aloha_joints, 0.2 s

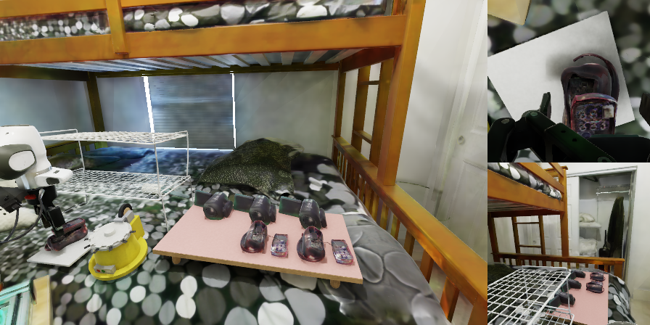R joints 119 20 -40 -145 28 162 34, 131 440 79, 5 3 -100, -33 94 2, 88. Camera 217 -471 509, 57 77 -30, 80 -60 -2
[2.081, 0.341, -0.701, -2.538, 0.493, 2.819, 0.602, 1.00]

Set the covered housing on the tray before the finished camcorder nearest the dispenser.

[1.987, 0.429, -0.638, -2.455, 0.539, 2.791, 0.534, 1.00]
